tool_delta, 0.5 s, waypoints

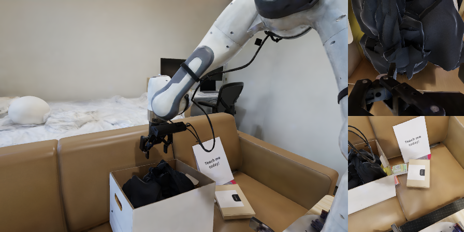R -66 376 674, -4 100 5, -82 0 -57, 88. Camera 747, 1 27 96, 100 -3 0

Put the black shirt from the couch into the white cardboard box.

R517499356501504498501
